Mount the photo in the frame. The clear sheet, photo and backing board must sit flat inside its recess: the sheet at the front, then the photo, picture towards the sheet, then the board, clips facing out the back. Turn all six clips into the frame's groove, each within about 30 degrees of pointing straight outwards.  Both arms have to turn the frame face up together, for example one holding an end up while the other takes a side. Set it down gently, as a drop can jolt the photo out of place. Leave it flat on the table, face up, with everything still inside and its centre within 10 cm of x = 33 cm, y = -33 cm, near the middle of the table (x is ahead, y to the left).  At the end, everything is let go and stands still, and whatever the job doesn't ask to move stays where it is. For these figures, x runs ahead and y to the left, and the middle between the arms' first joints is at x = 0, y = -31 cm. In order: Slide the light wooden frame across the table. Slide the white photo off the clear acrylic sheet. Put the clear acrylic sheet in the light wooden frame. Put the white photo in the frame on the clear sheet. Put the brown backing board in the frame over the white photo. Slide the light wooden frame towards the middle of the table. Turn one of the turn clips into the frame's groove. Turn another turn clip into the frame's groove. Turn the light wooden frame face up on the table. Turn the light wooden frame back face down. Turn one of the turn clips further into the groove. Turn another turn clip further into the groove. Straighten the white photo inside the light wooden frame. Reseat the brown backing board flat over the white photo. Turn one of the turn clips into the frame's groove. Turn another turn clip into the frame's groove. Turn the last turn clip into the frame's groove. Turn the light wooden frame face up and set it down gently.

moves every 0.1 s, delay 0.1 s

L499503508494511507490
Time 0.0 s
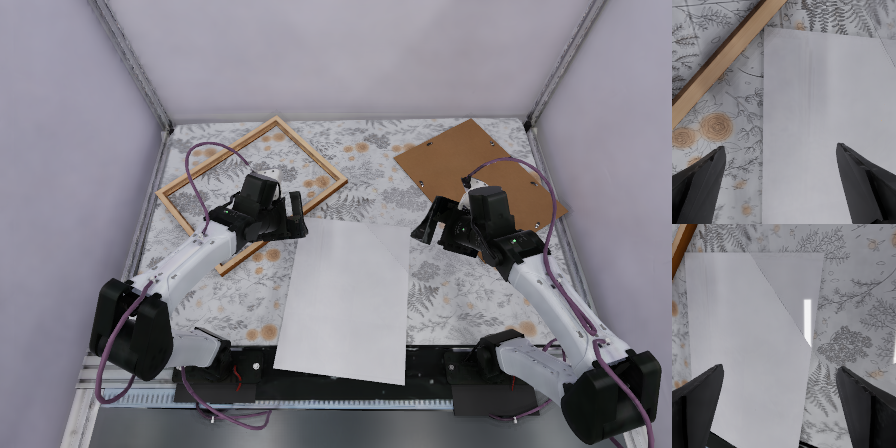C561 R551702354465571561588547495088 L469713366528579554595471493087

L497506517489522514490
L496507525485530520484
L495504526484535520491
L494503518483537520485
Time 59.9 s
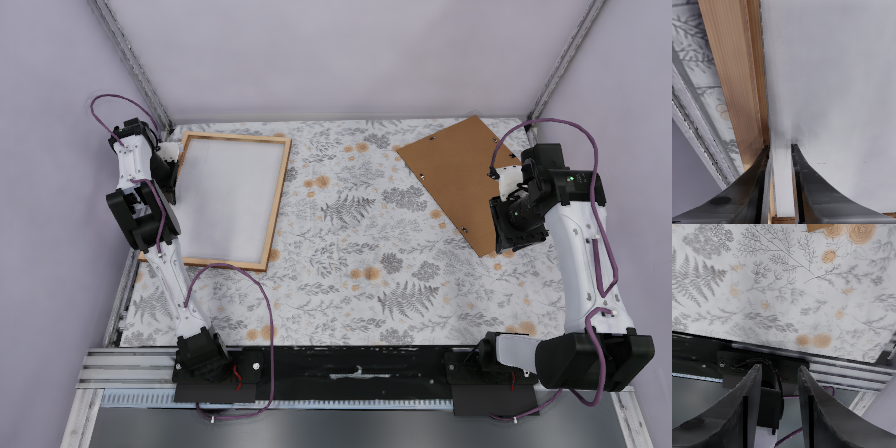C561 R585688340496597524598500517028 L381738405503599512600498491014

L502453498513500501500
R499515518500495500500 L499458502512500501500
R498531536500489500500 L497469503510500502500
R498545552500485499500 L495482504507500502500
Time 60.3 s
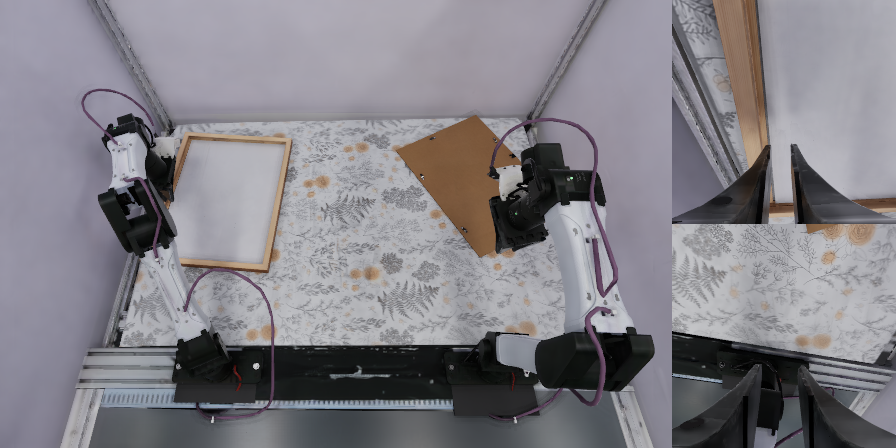C561 R585689343496597525598500519028 L382729404504598520600497491013

R497554560500481500500 L496491501504500502500
R495552564502479500500 L497492500503500502500
R493549566504477501500 L496492500503500502500
R491549565504477501500 L496490501503500503500
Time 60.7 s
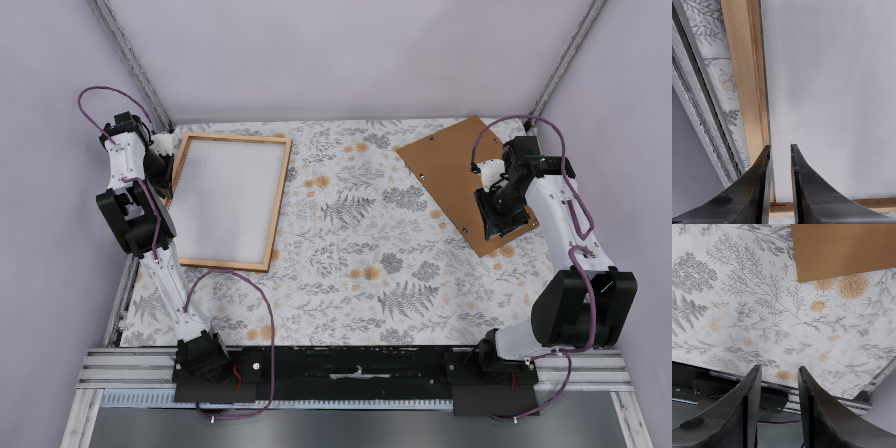C561 R586708361492598518593501536028 L382729404505598521600497491013

R491547564505477501500 L496488502503500503500
R491542554506481501496 L497490502503500502500
R492538544507485501500 L498495501
R492534528507489501500
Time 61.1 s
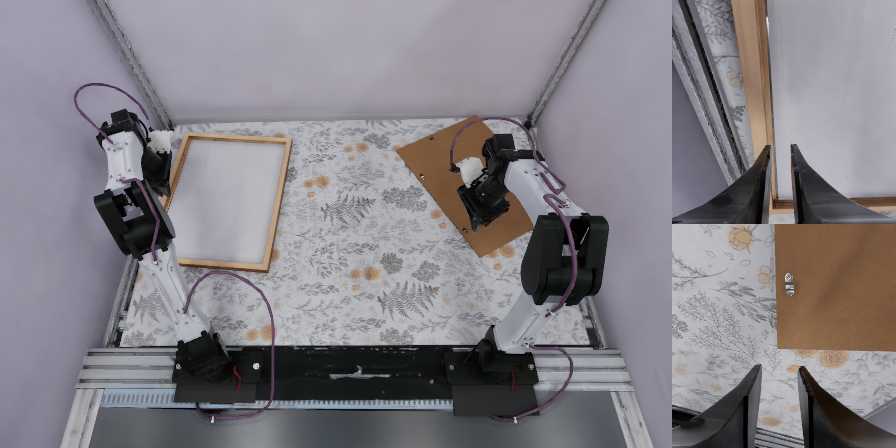C561 R586722373490598516587501548025 L382725405503597525600499491013

R493535518506492501500 L500505498
R493527508503495502500 L500505498
R492519503501496502500 L500505498
R492510502501496502500 L500504499
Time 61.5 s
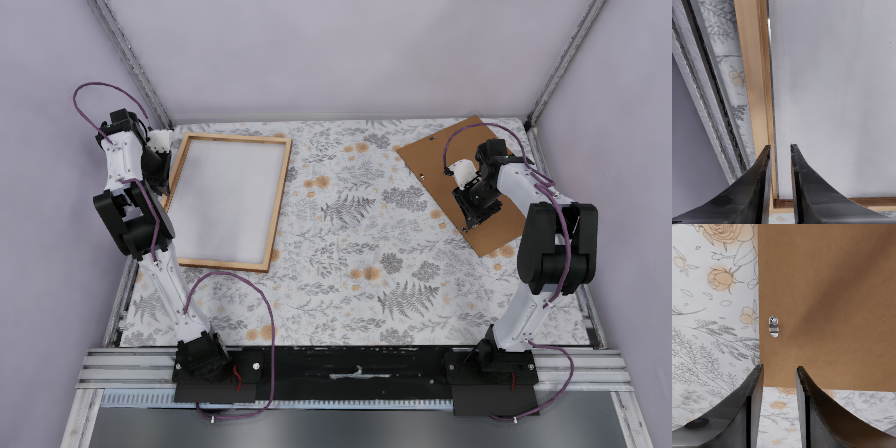C561 R586729378489597520586499552025 L382726404503597524600499491013

R493506501501497502500 L500503499
R492506498499497502500 L500503499
R492506496499497502500 L500503499
R493506495498497501500 L500503499
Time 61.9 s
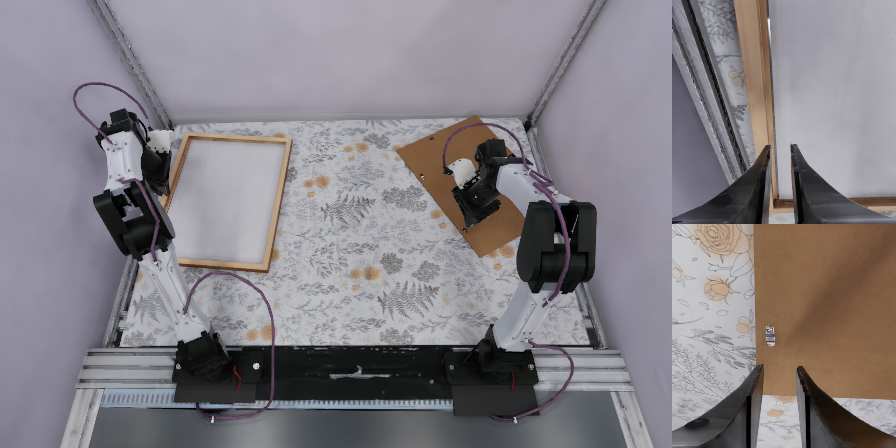C561 R585729379489597522585498552025 L382726404503597524600499491013

R495505496 L500503499
R498502498 L500503499
L500503500
L500503500
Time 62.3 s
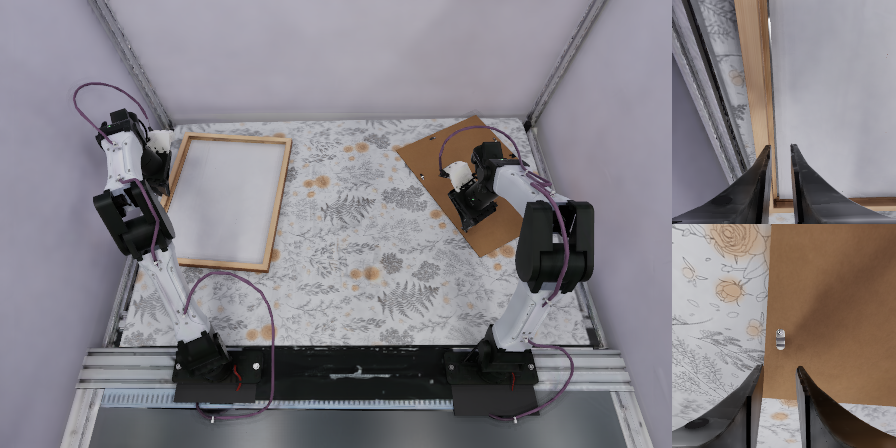C561 R584731378487597520584499554025 L382726404503597524600499491013

L500502500
L500502500
L500502500
L500502500
L500502500
R501507501 L500502500
R501514503500499500500
R501518503
R501519503
R501515503
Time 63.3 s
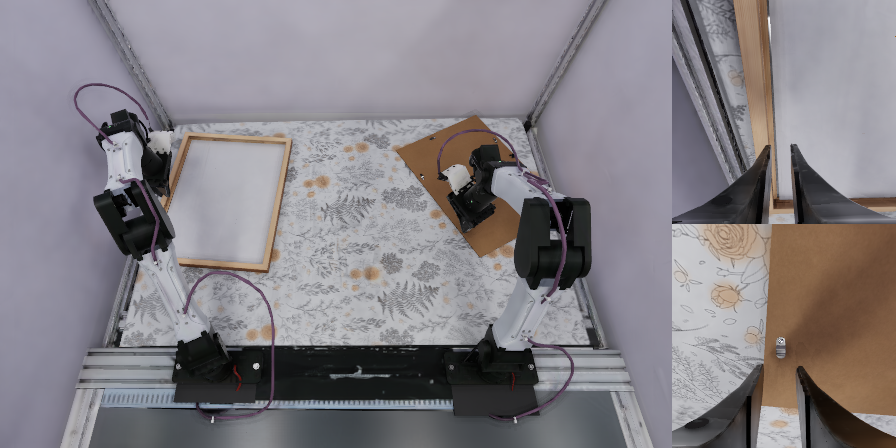C561 R584735377487598518583501555025 L382727404503597523600499491013

R501512505
R501507505
R501504505
R501502504
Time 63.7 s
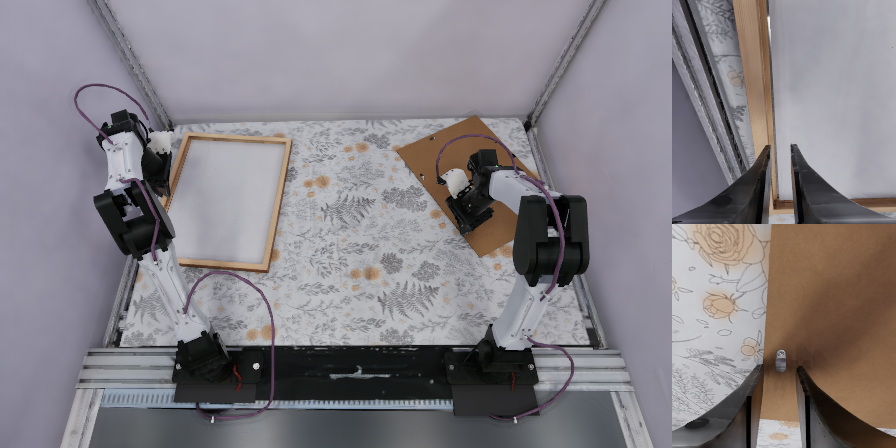C561 R584738378487597519583500555025 L382726404503597524600499491013

R500502504
R500502504
R500502504
R501502504
R500502504
R500502504
R500502504
R500502504
R500502503
R500502503
R500502503501500500476
R501502503502500500476
R500502501501500501484
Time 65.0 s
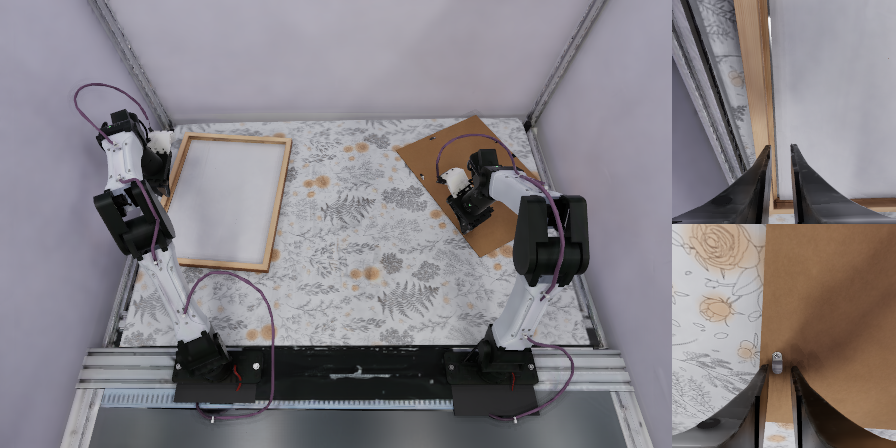C561 R584738379488597520583499555008 L382726404503597524600499491013

R500502499500500501493
R500502499500500501493
R500502499500500501493
R500502499
R500502499
R500502499
R500502499
R500502499
R500502499
R500502499
R500502499
R500502499
R500502499
R500502499
R500502499
R500502499
R489488501505503501493 L516498494501506504500
R479474502511505502493 L531496488503511507500
R463468505513509503493 L546494481505517511505
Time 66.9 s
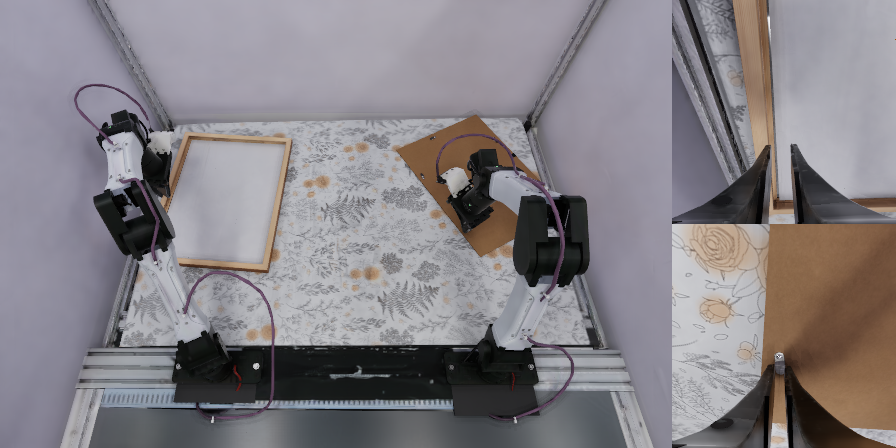C561 R583738378488597522584498555008 L383729401503598520599499490013

R450462508514511505494 L553482487511521514505
R444459515514515506494 L556474494517524517507
R446460519514517506494 L556476495519525518500
R448462521513520506494 L557482490518526519505
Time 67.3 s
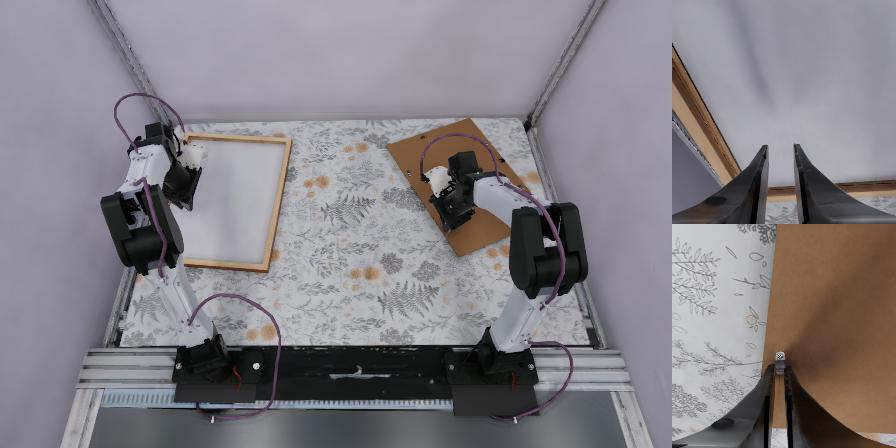C561 R566734378484595528587500549008 L403725392498597525594510468020

R448463523512521506494 L559485489516526519500
R446462527511521506494 L559486488516526519506
R445463530510522507494 L559485488516525518500
R446468530509522506494 L559486485516524518506
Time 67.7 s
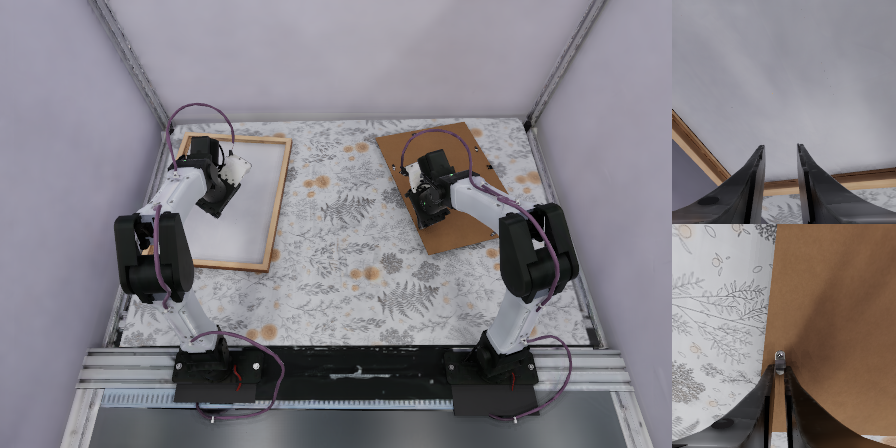C561 R549729380483592534593503537008 L424722385493593537578528444026

R448473525507522506494 L559485484516523518500
R450475521505521505494 L559486483516523517506
R451476519504521506494 L559486482515523517500
R453476518504520506494 L557487481515522517506
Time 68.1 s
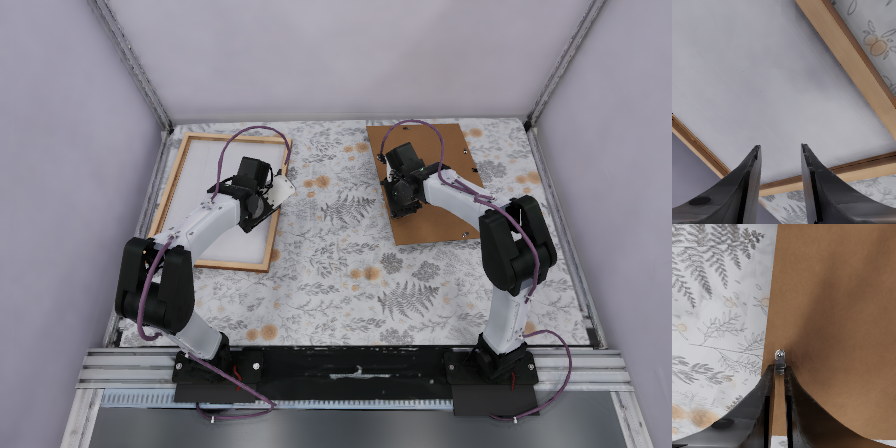C561 R532727386484591539597507524008 L446719377492587549554545429032

R457478515503519505494 L557487481515521517500
R460479513502518505494 L557487479515521517506
R461480512501517504494 L557487479515521517500
R463481510500516504494 L556487478515521516506
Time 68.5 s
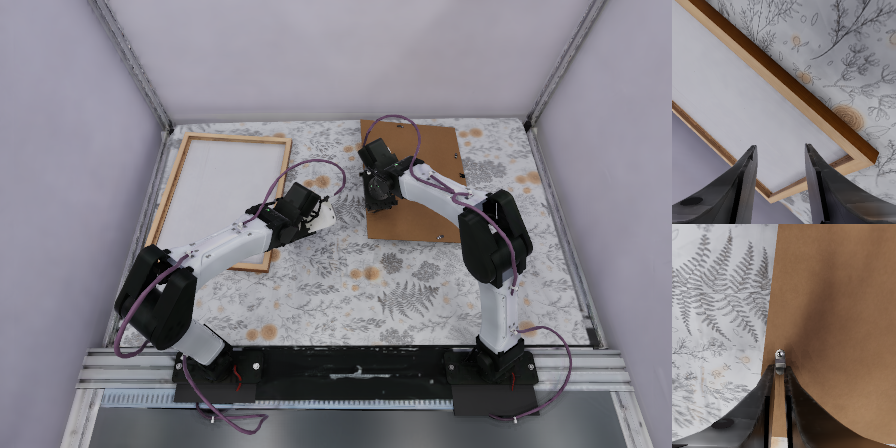C561 R519726390485589542599512511008 L467716370495580560525559423038

R464481509500515504494 L556488478515520516500
R464482507499515504494 L558489480515520517506
R464482506499514504494 L561487482515521516500
R463482506499514504494 L563484483515521515506
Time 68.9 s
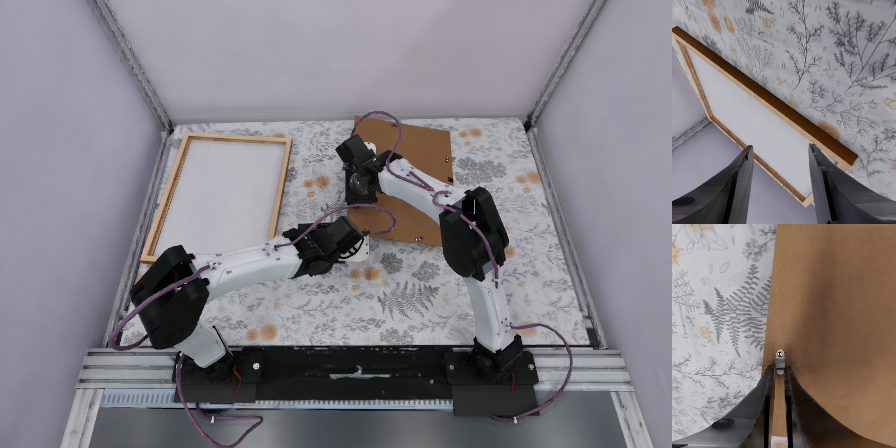C561 R507725393486589543599515501007 L487714360500574568495568427044

R464482504499514504494 L563483482516521515500
R465482503499514504494 L554494485519519512500
R465482503498514504494 L546505488521517510500
R467482502498514504494 L528517496522512505500
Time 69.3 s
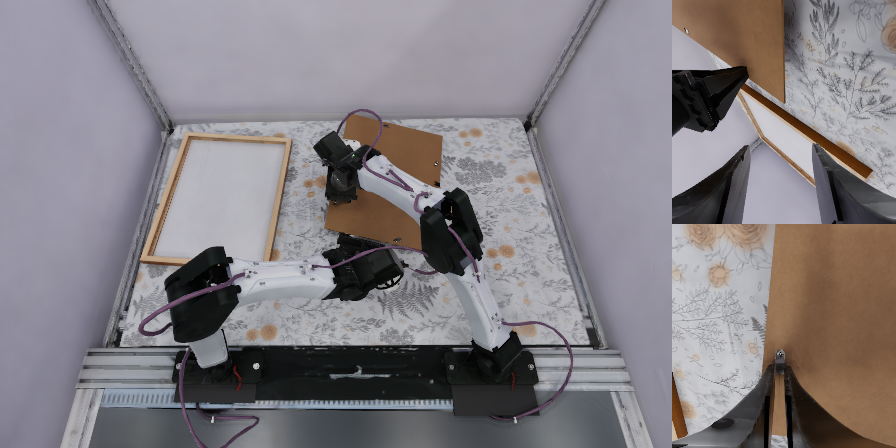C561 R495725395486589543598519492008 L506713353509565575470574440047

R470483502498513504494 L515524502523507501500
R484484497498510502494 L506526506522504497500
R494485495499508500494 L505523507522502493500
R502485493499506499494 L507517507521502490500
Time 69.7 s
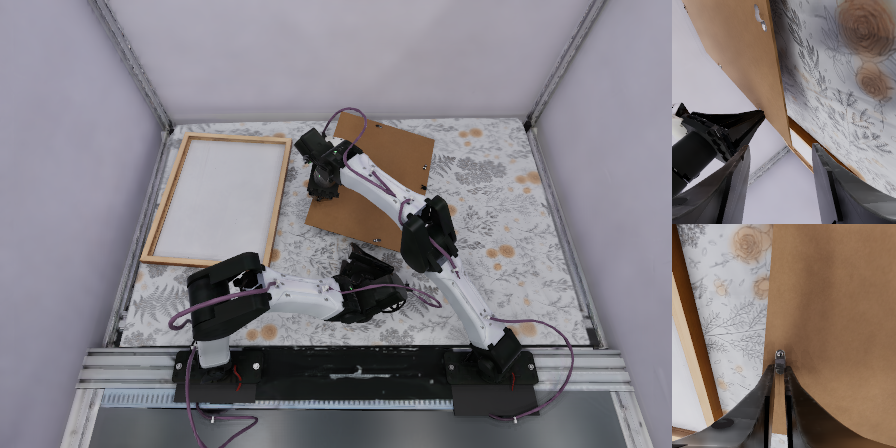C561 R487725397486590542596522485008 L508724353513554583461580455047

R503483496500505500494 L508515505520502489500
R502483498501504500494 L506506502516501490500
R502483498502504500494 L504497501512500491500
R501484499502503500494 L503489500509499492500
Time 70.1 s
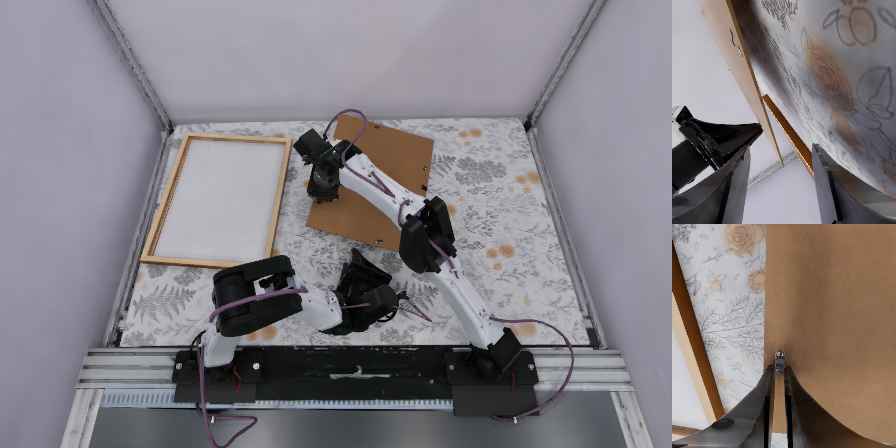C561 R487724396488591541596521481008 L510730355518543589463587466047

R502488500503502499494 L501488499506498494500
R502488501 L497493498505498497500
R502490503503500500494 L496496497504498498500
R503491503 L496497497503499498500
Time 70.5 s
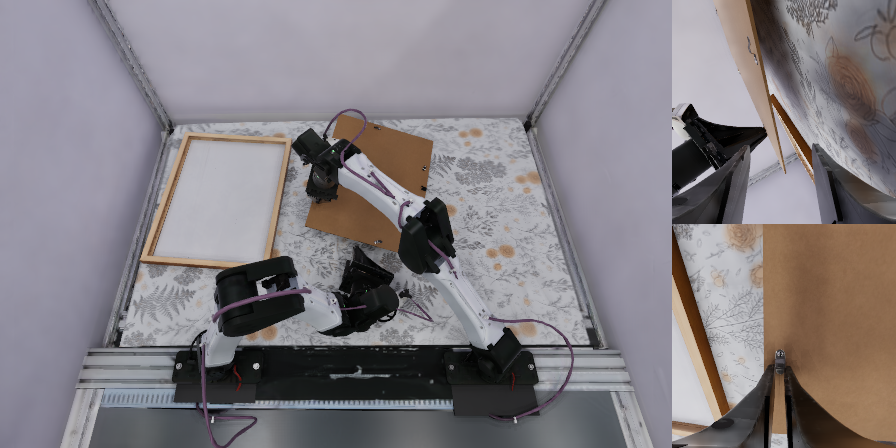C561 R487723395489591541596521480008 L511728355520538590468590470047

R503491504 L496499498
R503492504 L497499499
R502492503
R502492503
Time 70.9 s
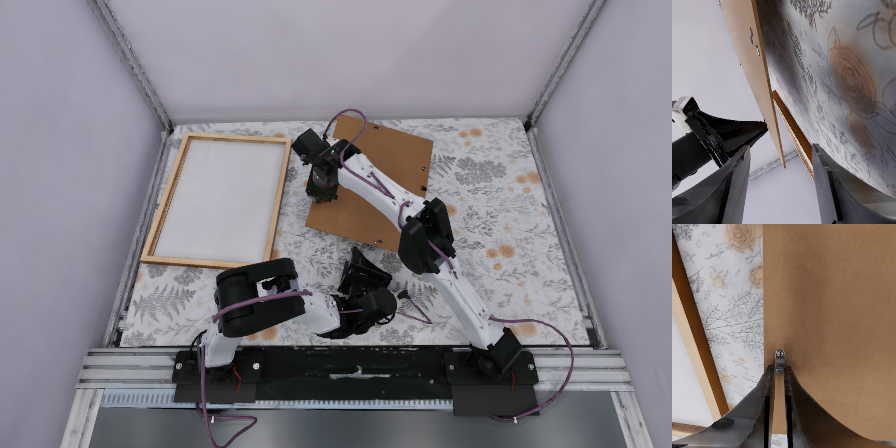C561 R487723395489591541596521480007 L510728354519536591468590471047

R502493503
R501496502
R501500502
R501503502
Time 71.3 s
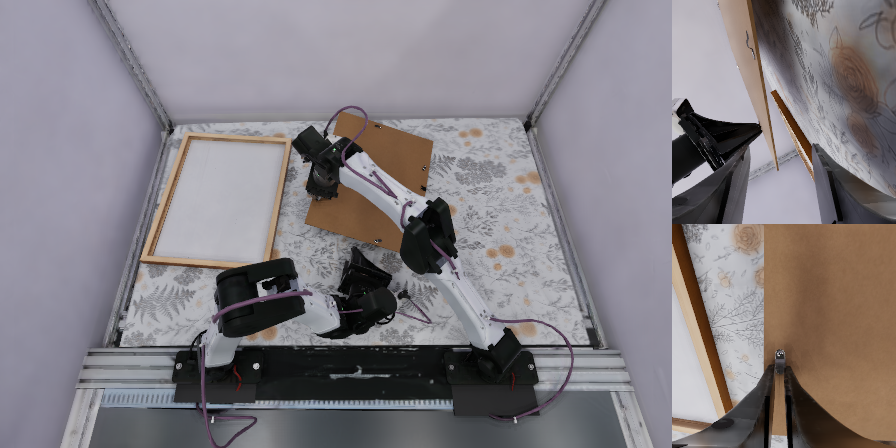C561 R487720395488590543596522481007 L510728354519536591468590471047

R501503502
R500503500
R500503500
R499503500
R500503500
R500503500
R499503499
R499503499
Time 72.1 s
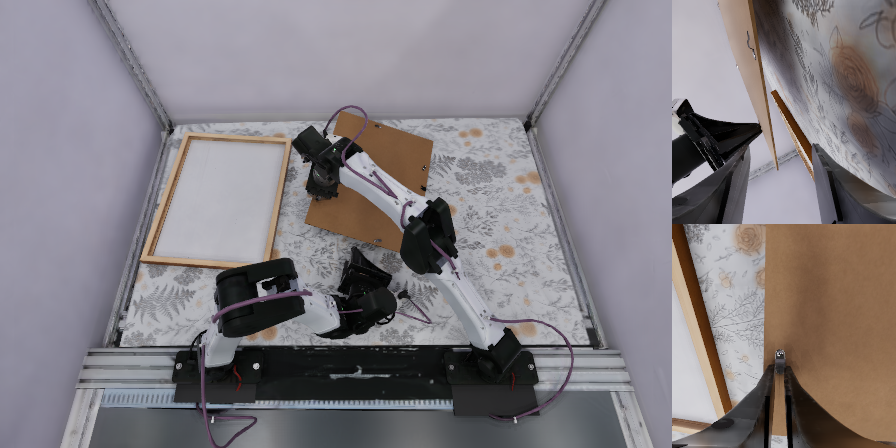C561 R487720396488589543596522481007 L510727354519536591469590471047

R500503499
R500503500
R500502500
R500502499 L508502511499497499500
R499502499 L516502522499494498500
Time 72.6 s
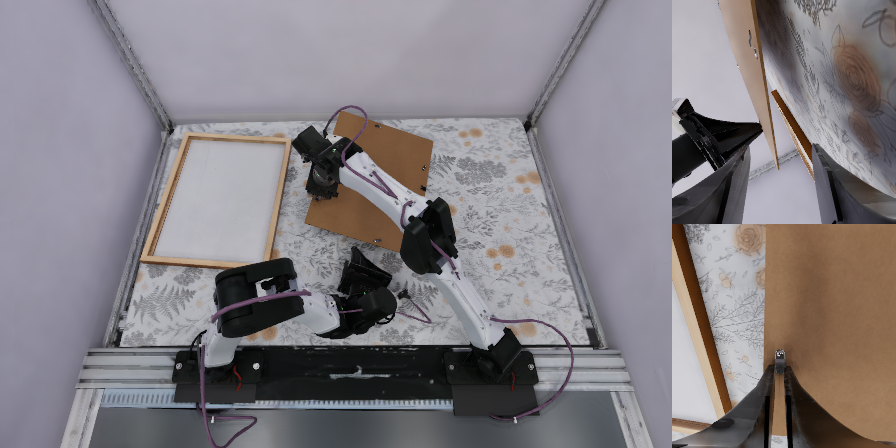C561 R487720396488589543596522481007 L511727355519537591468590470047

R500502499 L521502532499493497500
R500502499 L522505538499493497500
R500502499 L512510537499495500500
R500502499 L508512534498497502500
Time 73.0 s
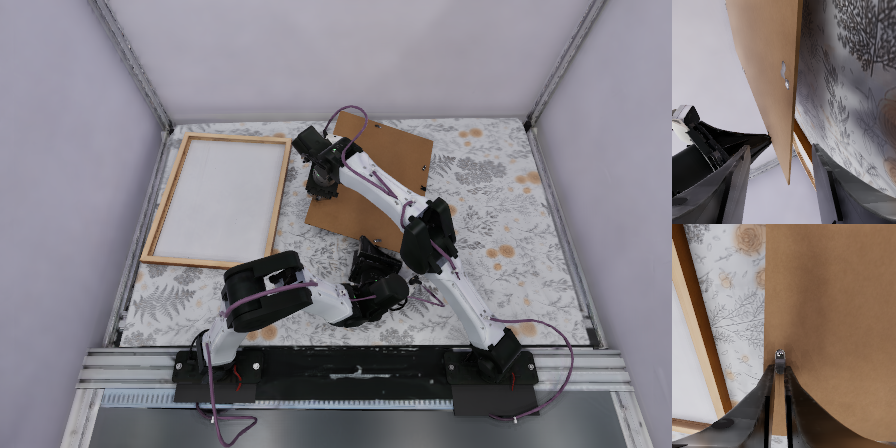C561 R487720396488589543596522481007 L516725363515535592474592469047

R500502499 L509510533
R500502499 L511508533
R500502499 L510507525
R500502499 L508508516
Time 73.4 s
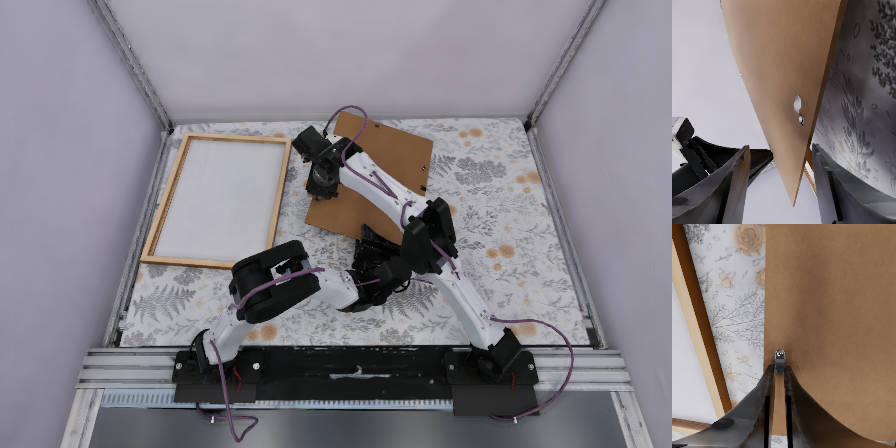C561 R487720396488589543596522481007 L517726372513537592474591467047

R500502499 L504504507502502499489
R499502499 L502501504504502496489
L501499503506502492475
L500496502508502490483
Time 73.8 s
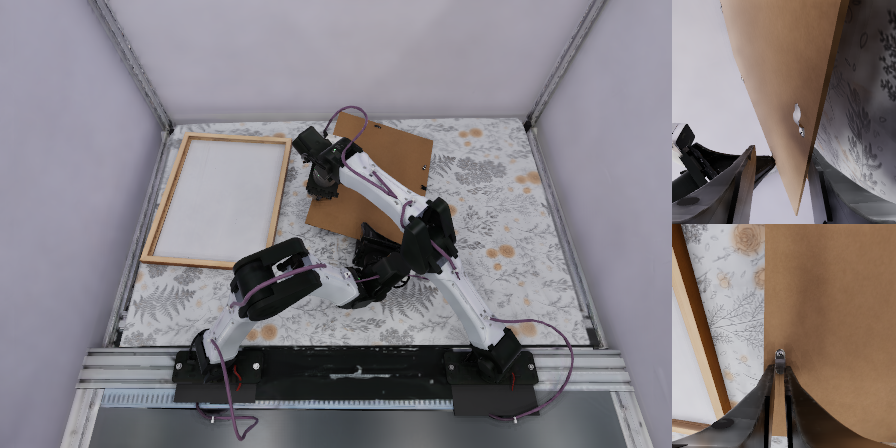C561 R487721396488590543596522481007 L517727372515536592474591468033

R500501500500500500508 L501493502509501488474
L503488503511501486485
R500501500500500500516 L504483504512500484482
R500501499499500500515 L503479504513500483492
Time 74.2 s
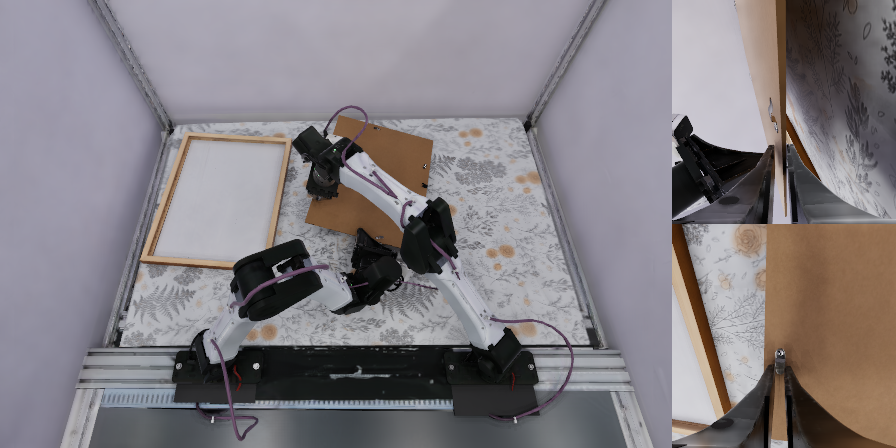C561 R487721396488589543596522481010 L516725371520528594484595475006

R513475490499500500518 L502485504510500488494
R527450480499500499506 L501494503506500495500
R546432472500496498507 L501500502504500500500
R560416470502492498500 L501503502503500502500
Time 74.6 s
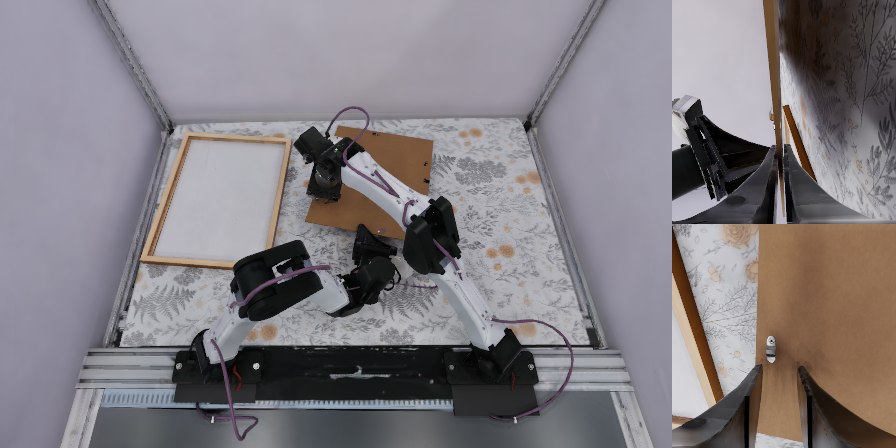C561 R492716392490591541596519481028 L517720372522520596495598481003

R576424474504485495500 L496481506501500502500
R584442478503478491500 L492460510499500501498
R589464479501473487500 L478444512497500501498
R588475480500470485500 L465432514496500500498
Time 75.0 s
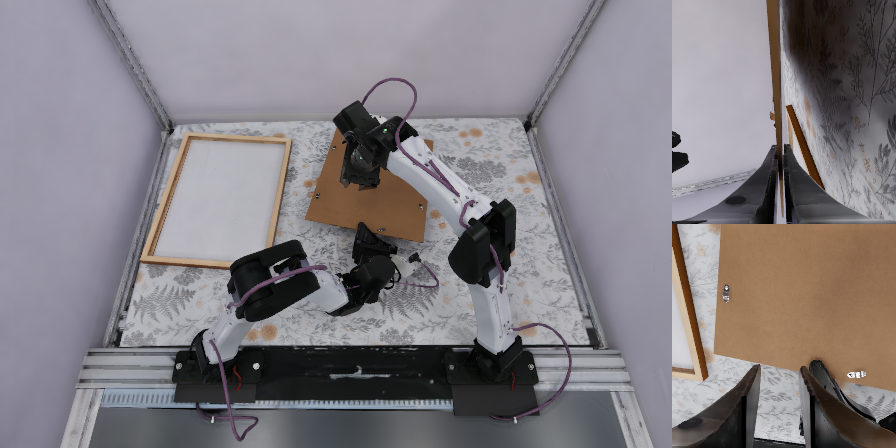C561 R516692386488589545598517493030 L516716372523522595491597479003

R587479474499469485500 L449436514497499498498
R586478469499470486500 L439445513497499497498
R584483460497475489500 L435458510496499498498
R582491453494480490500 L435465507496500500498
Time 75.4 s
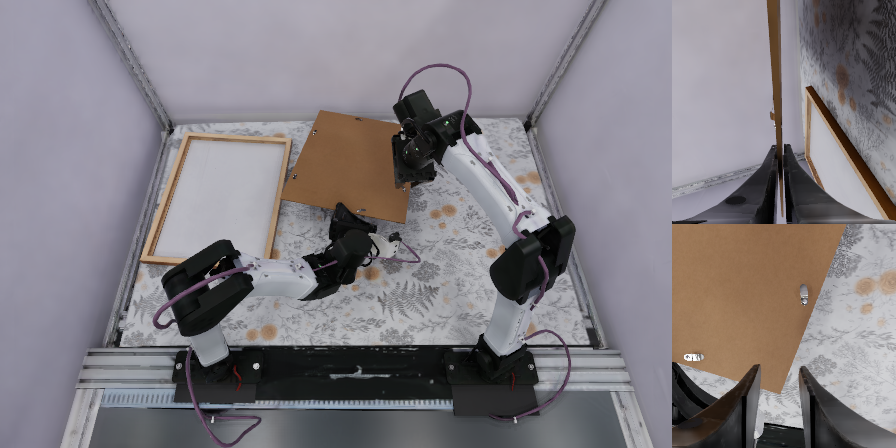C561 R548685377490590541599504516030 L495698376520528594491596473003

R577506443490488492500 L436468504497500499498
R571516437488494494500 L436469501498500498498
R567523433486499495500 L434473497499499498498
R564524433486502497500 L434477494500499498498
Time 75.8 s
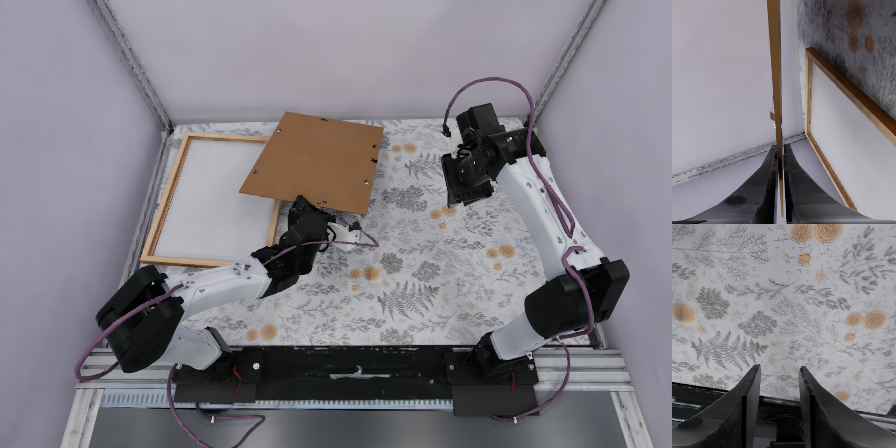C561 R570687362495594534599499517030 L475692376518533593491594468003

R542516454489500498500 L434482491500498498498
R520510473492498499500 L435485490501498498498
R501504490495495500500 L436485490501498498498
R495505495496495501500 L438485490502499498498
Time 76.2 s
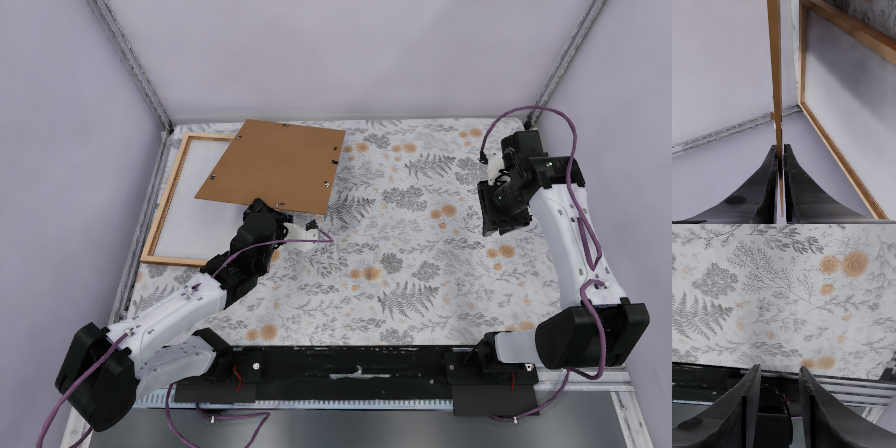C561 R582690351499596529599498512030 L451691372511537592493593464003

R495505495496496501500 L442484491502500498498
R495505495496496501500 L447484491503501498498
R495504495496497501500 L455486494504503499498
R496504496497498501500 L462488497504506501498
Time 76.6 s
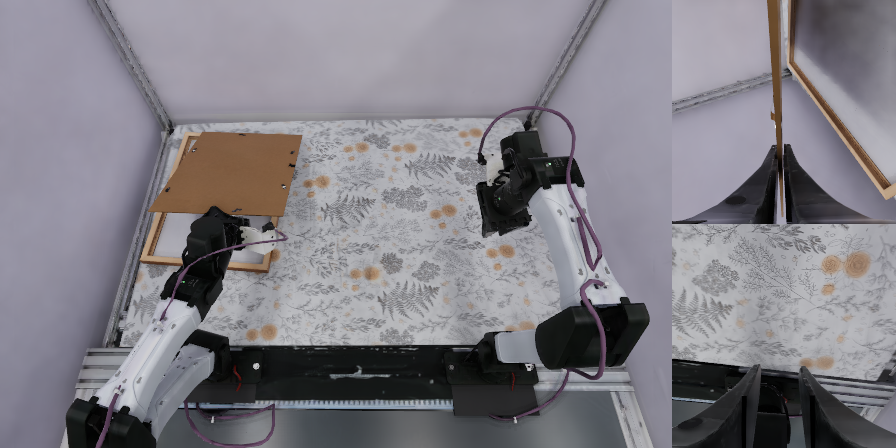C561 R581690350497596527599498515030 L428691367502540592498592460003

R498503498 L474490503506508502498
R500503499 L484490507507510504498
L491488511509511505498
L492487512510510505498
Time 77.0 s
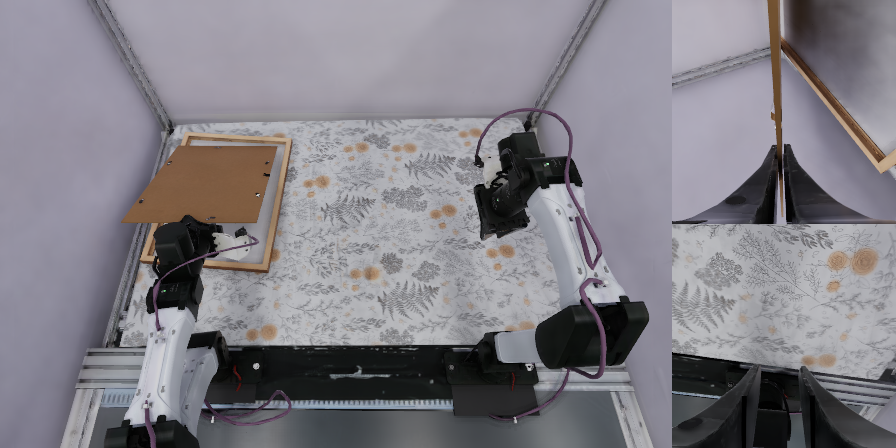C561 R580691350496597525599499516030 L417694365501543590496590457003

L496486513510509504498
L501483512510507503498
L504482511509506503498
L504481510509505502498
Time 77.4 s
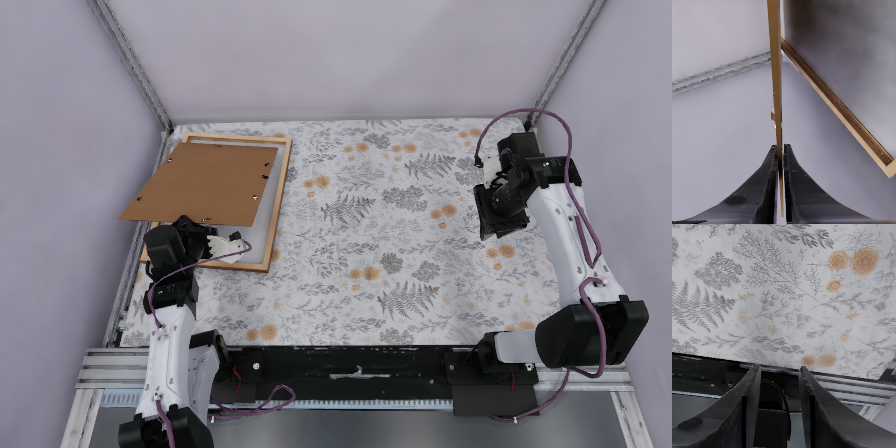C561 R580691350496597525599499516030 L415696366503542591494591458003

L504481509508505502498
L504481509508505502498
L504481509508504502498
L502481508508503501498
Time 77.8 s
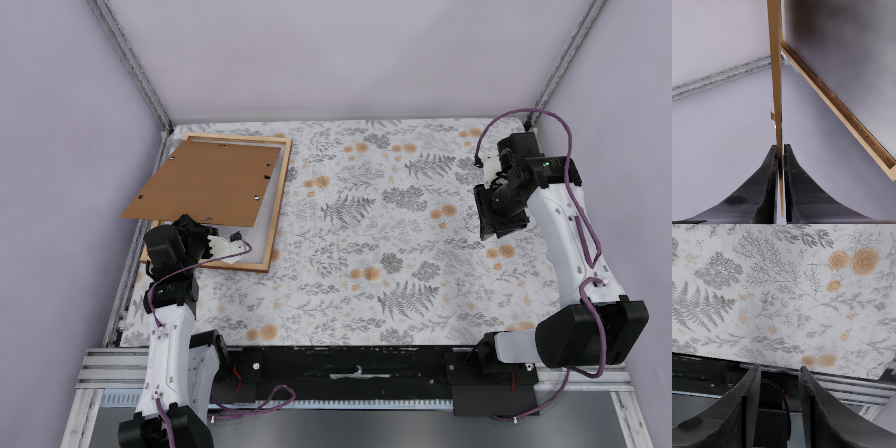C561 R580691350496597525599499516030 L416696367506542591492591459003

L500482506508501501498
L498482505508500501498
L497484504507499501498
L497488502505499501498
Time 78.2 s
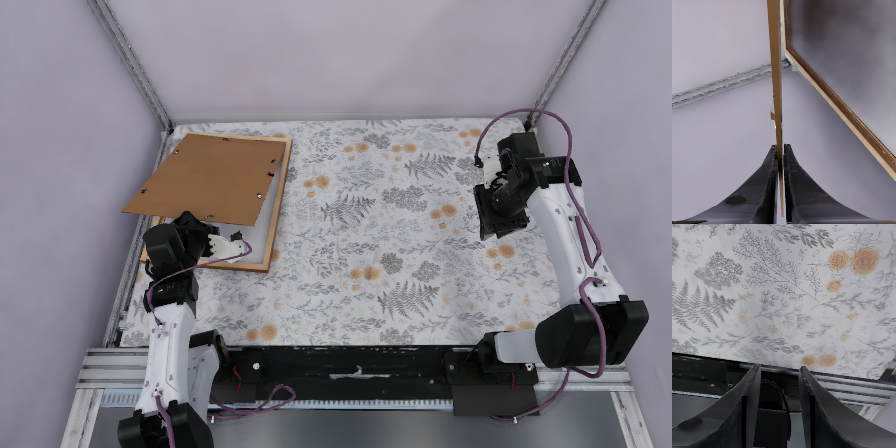C561 R580691350496597525599499516030 L417693368508538592491592463003

L498492501
L498496500
L499498499
hold
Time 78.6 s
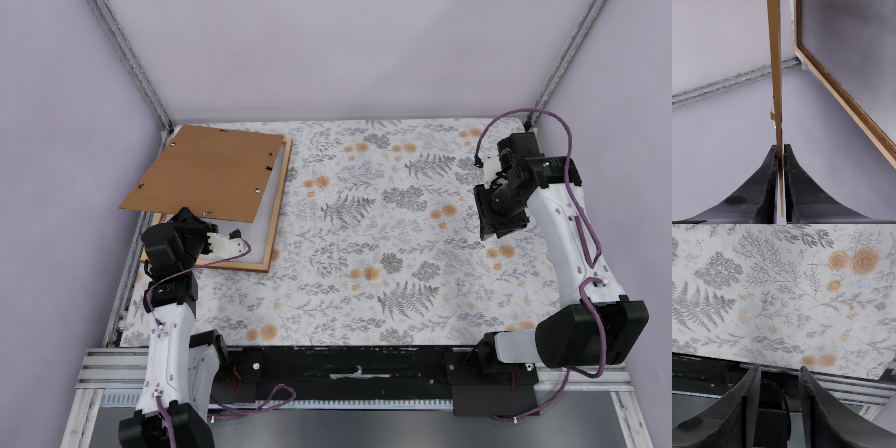C561 R580691350496597525599499516030 L416691368508535593490593465003

hold
hold
hold
hold
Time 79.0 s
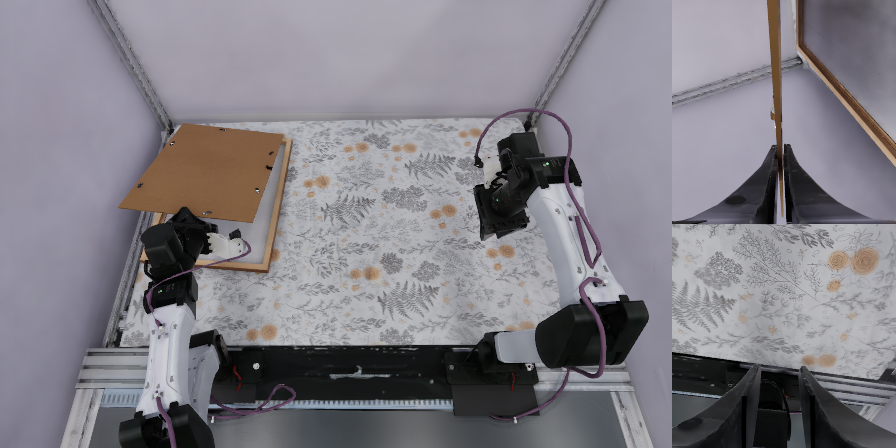C561 R580691350496597525599499516030 L416691368507535594490594466003

hold
L498507498
L498513497
L498518496
L498525495
L499526496
L500523498
L501518499
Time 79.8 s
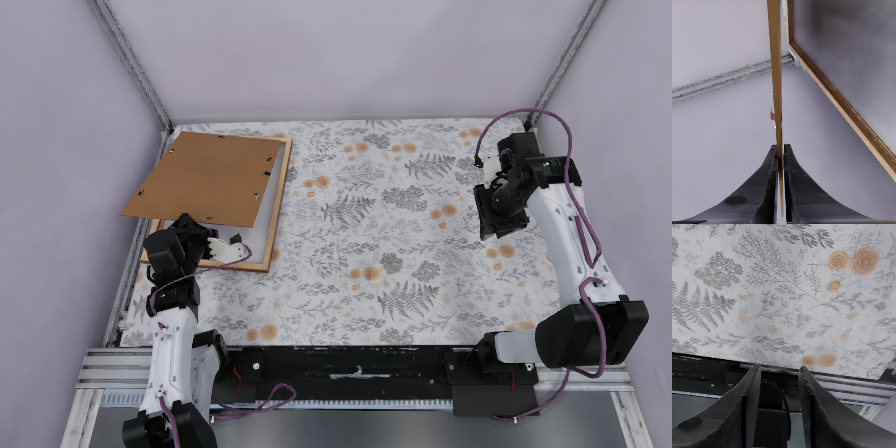C561 R580691350496597525599499516030 L415697367506537593491593464003

L501515500
L501512501
L502510501
L503508501
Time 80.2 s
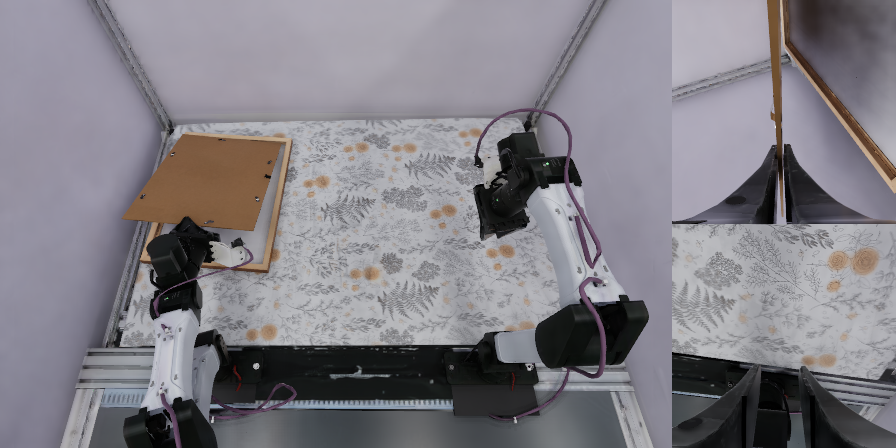C561 R580691350496597525599499516030 L415699367506535593491593465003

L504508500499503500498
L506509499499504500498
L507510499498505500498
L507510499498505499498
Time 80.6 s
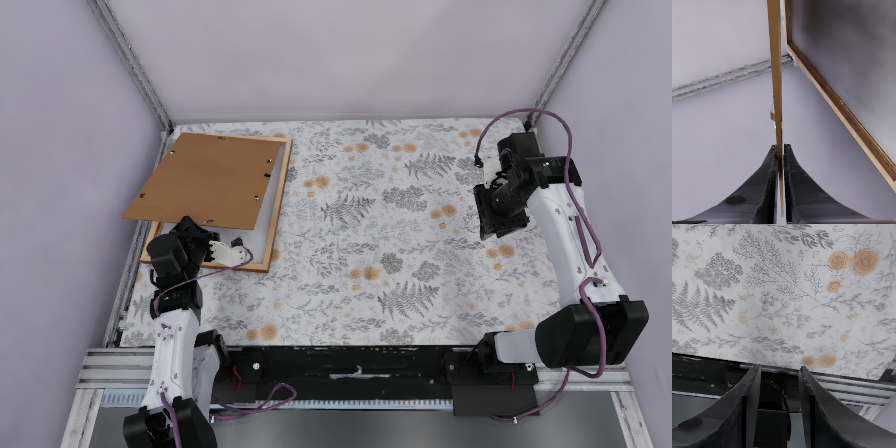C561 R580691350496597525599499516030 L415698367506535594491594466003

L506510499498505499498
L503514499498504497498
L500518500498504495498
L498522501497503493498
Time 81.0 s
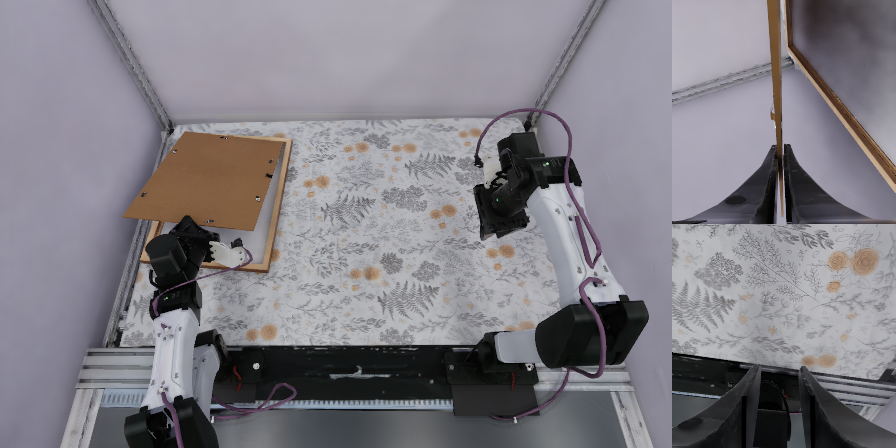C561 R580691350496597525599499516030 L414699367507535593492594466003

L498524502498504492498
L502519501498504493498
L505513500500505494498
L508513501499504495498
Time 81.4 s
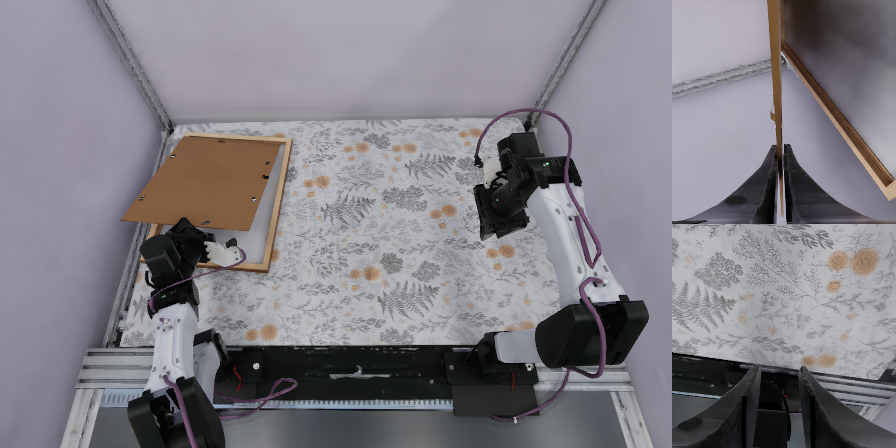C561 R580691350496597525599499516030 L412702368508535593494594465003

L509513504499503496498
L508513506498502497498
L508513507498501497498
L507512504498500497498
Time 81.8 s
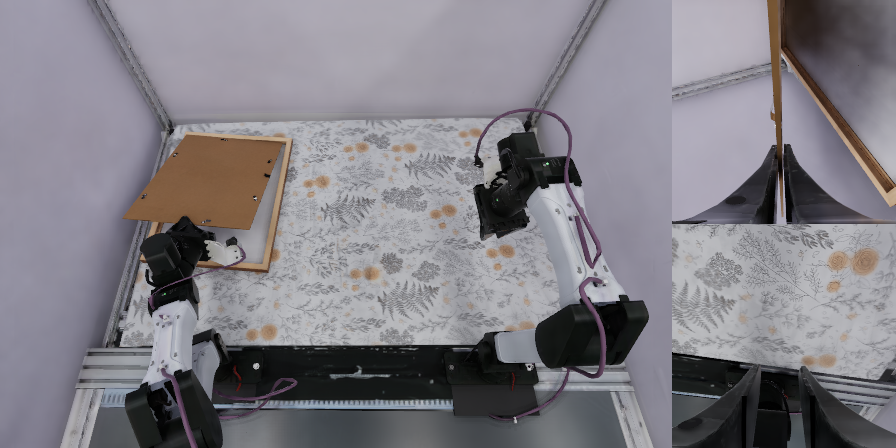C561 R580691350496597525599499516030 L413702370509535593494594466003

L505511502498500497498
L504511499498500497498
L503511498498500497498
L503511498498500497498
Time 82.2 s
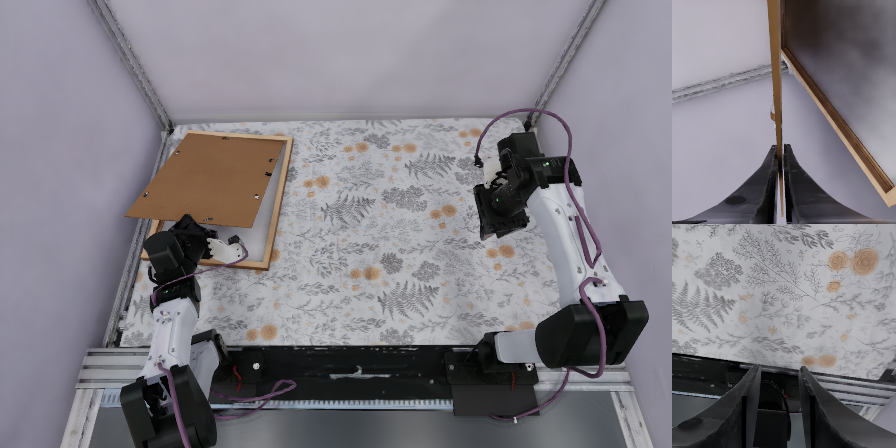C561 R580691350496597525599499516030 L414702371509535593494594466003

L503511498498500497498
L503510498498500497498
L503510498498500497498
L503509498498500497498
L502508498497501497498
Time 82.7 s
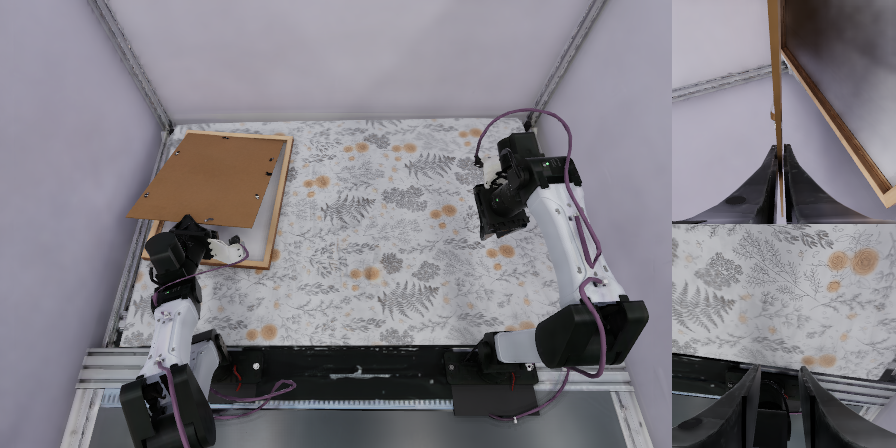C561 R580691350496597525599499516030 L414703371509534594495594467003

L502507498497501498498
L502507498497501498498
L502507498497501498498
L502506498497501498498
L502507498497501498498
L503506499497501498498
L503506499497501498498
L503506499497501498498
L502506498497501498498
L502506499497501498498
L502506499497501498498
L503505499497501498498
L502505499
L502504499
L502505499
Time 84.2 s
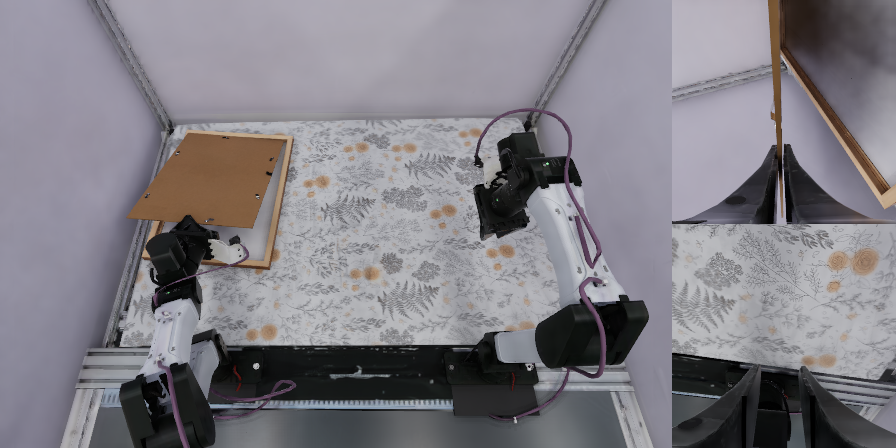C561 R580691350496597525599499516030 L414703371509534594496594466003

L502504499
L502505498
L501505498
L501505498
